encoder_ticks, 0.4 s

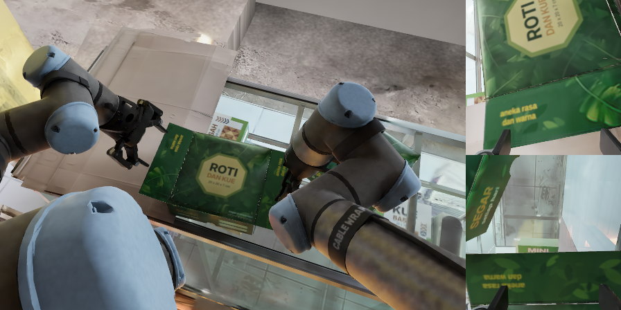R joints -39 -94 -124 -42 98 139, 375 8 100, -1 21 -98, -100 -5 0, 88. L joints -47 -73 -138 -67 66 145, 363 312 109, 17 -39 -90, -96 14 -24, 87. Camera 5 -2 811, 49 17 -86, 32 -95 0
1610,976,635,1567,3163,3624,88,1510,1218,473,1282,2803,3702,87

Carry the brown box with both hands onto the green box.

1610,972,633,1572,3163,3624,88,1440,1214,481,1314,2870,3541,88
